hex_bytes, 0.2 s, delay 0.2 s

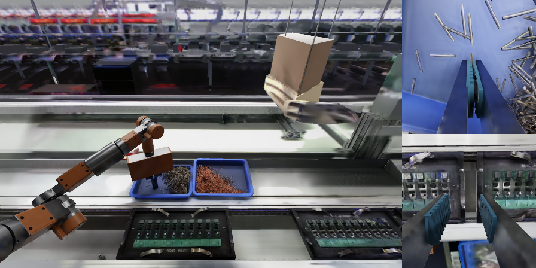R 680 496 347, 0 96 26, 100 0 1, 33. L -190 590 553, -1 100 0, 91 0 40, 1. Base. Camera 607, 0 53 85, 100 0 0

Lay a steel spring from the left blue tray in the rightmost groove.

8008008008008008009E880A7F169D80A7FC7FEFFF800800800
